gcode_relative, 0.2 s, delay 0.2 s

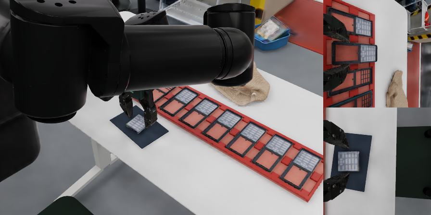R 347 0 18, 1 -1 -100, -3 100 -1, 59. L 465 293 34, 72 0 -70, 1 -100 1, 54. Camera -182 -559 763, 55 49 -67, 67 -75 0

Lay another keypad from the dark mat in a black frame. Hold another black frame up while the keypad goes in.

T1 G91 G1 X-0.4 Y0.2 Z0.1 A0.0 B0.0 C0.0 S60.2
T2 G91 G1 X0.0 Y0.0 Z0.0 A0.0 B0.0 C0.0 S39.8
